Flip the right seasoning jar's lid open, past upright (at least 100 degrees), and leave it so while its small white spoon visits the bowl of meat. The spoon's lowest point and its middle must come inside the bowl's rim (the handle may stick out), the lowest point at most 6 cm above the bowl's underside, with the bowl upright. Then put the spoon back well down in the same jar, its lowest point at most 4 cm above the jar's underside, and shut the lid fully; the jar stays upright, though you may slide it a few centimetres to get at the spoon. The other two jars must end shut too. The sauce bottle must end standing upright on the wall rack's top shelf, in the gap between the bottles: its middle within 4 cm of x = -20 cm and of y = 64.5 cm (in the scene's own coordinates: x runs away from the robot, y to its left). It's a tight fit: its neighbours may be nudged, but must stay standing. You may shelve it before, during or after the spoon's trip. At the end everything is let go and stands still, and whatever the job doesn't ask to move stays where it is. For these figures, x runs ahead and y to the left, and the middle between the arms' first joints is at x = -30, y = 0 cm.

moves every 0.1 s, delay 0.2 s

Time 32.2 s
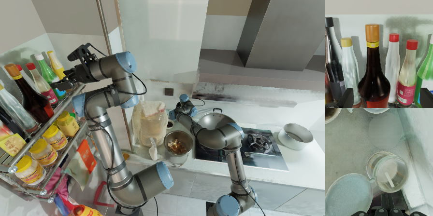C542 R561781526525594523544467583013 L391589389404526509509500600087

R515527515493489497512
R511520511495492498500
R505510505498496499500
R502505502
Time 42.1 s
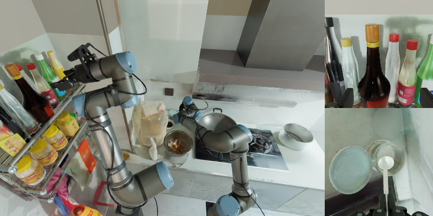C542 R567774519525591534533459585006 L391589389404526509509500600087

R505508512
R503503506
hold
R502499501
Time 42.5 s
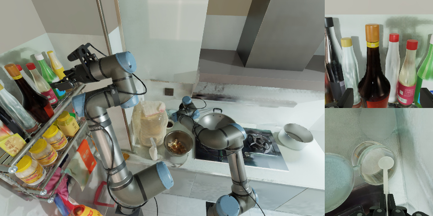C542 R569780527528590533533458585006 L391589389404526509509500600087

hold
hold
hold
hold
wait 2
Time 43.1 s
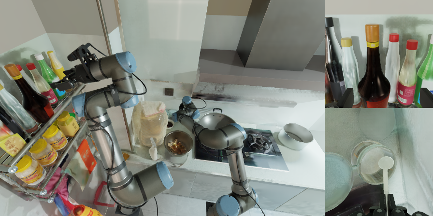C542 R569779527528590534533458585006 L391589389404526509509500600087

R500507500497500500495
R499514501494501500495
R497526504489500499495
R496532508486499499495
R495536512485496499495
R495535514485495500495
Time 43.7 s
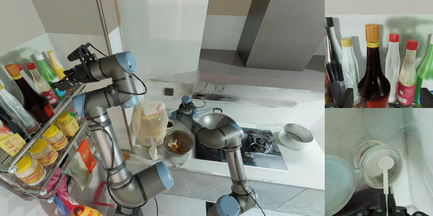C542 R569785528529592525533466588006 L391589389404526509509500600087

R497532510486496502495
R499530505487498503495
R500523501490500503495
R500519500493500502495
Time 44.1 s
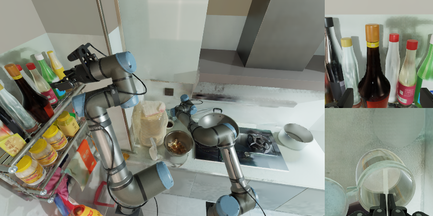C542 R568798532526596508529485595006 L391589389404526509509500600087

R500509500496500501514
R500505499499500501511
R499500500500500500511
hold
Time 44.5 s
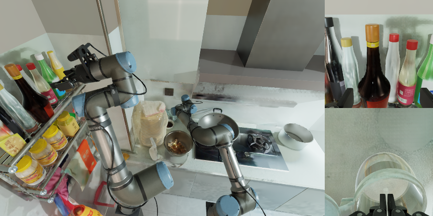C542 R568803532524597502529491595016 L391589389404526509509500600087

R500498500
hold
hold
hold
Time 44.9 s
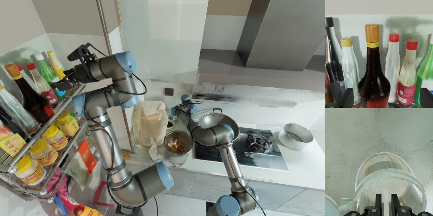C542 R568803532524597502529491595016 L391589389404526509509500600087

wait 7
R499493501502500499500
R498487502505500499500
R497474502511501498500
R496467502515502498500
R494464496516507500500
R491469490514512503500
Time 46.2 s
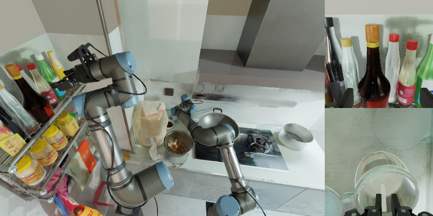C542 R567795533527596512530480593016 L391589389404526509509500600087

R487471480513521507488
R484470474513526509488
R484475469512532511485
R485481467510533512500
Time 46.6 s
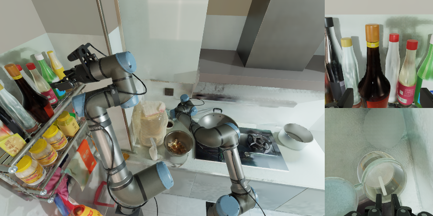C542 R563784527525594523551467580005 L391589389404526509509500600087

R487491466506535513500
R489496466503535513500
R491500466502536513500
R491501466502536513500
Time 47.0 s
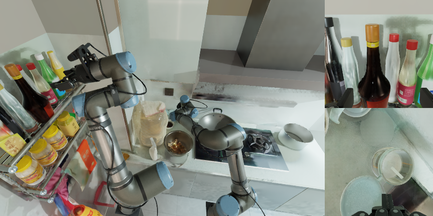C542 R558780517522595523580469552001 L391589389404526509509500600087

R491501466503536513500
R491500467503535513500
R492502472503531511500
R493504476502527510500
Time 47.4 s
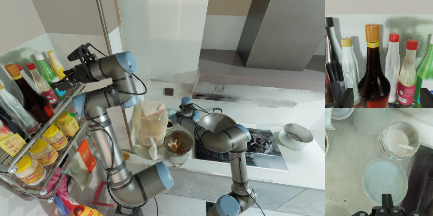C542 R555780505515597518598483510001 L391589389404526509509500600087

R496515488501520507500
R498523495501515505500
R500526503501509503500
R501525503500507502500
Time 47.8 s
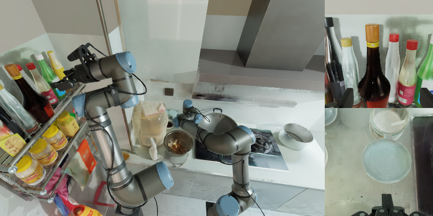C542 R552782498510598517597494478001 L391589389404526509509500600087

R501515502500503501500
R501508501
R501502500
hold
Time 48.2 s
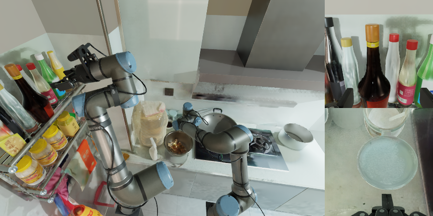C542 R552790498509598517596497471001 L391589389404526509509500600087

hold
R501500504
R502500507
R503500511
R504501512
R504496513501500499500
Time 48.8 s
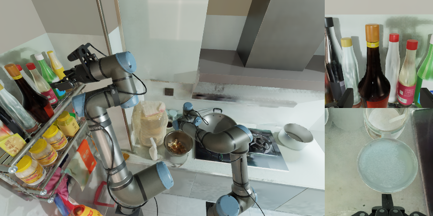C542 R553789500509598518596497471001 L391589389404526509509500600087

R504491513503500499500
R504485512507500498500
R503482510509500498500
R504478513512500497500
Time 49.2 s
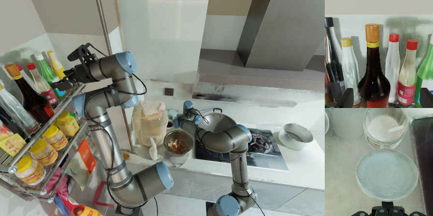C542 R554787505510597521596496471001 L391589389404526509509500600087

R503479517513499497500
R506481523514499496500
R506484526514499496500
R508489530515500496500
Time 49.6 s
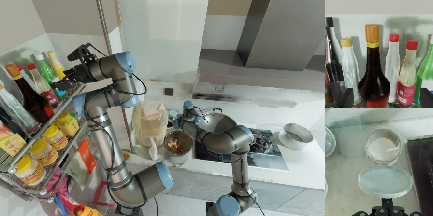C542 R556779511514592536596497471001 L391589389404526509509500600087

R508495531515500496500
R508503531512499496500
R508506530509499497500
R507510526504500498500
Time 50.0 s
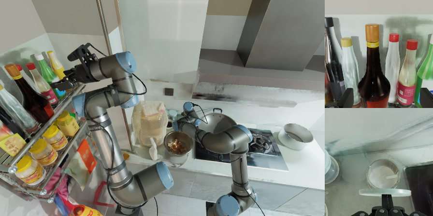C542 R559775520518584551595497470001 L391589389404526509509500600087

R507509523
R503507514
R502504506
hold
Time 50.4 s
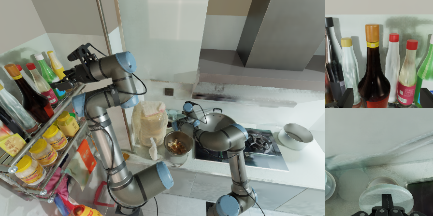C542 R562778530521581555595496470001 L391589389404526509509500600087

hold
hold
hold
hold
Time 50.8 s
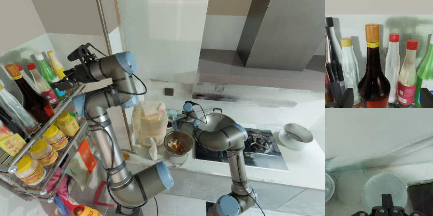C542 R562778530521581555595496470001 L391589389404526509509500600087

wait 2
R499497494
R499492487
R497482471500499500514
R495474460500498500500
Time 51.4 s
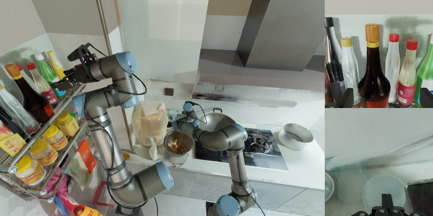C542 R562778528521581555595496470001 L391589389404526509509500600087

R492467446497496498540
R490464441495494497534
R490465442495493497540
R491470449496493497540
